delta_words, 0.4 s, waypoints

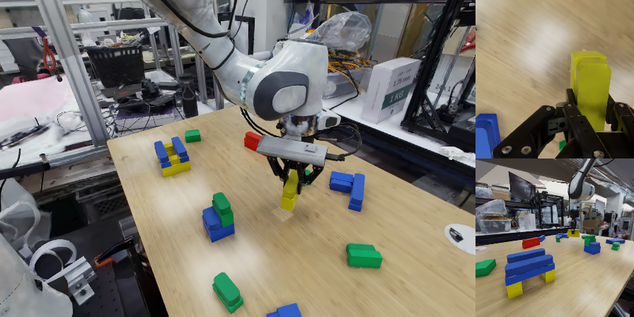R 123 418 485, 0 100 0, -90 0 44, 31. Camera 508, -3 56 83, 100 5 0

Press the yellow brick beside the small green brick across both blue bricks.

R left 136 up 31 away 94 cw 14 close 31
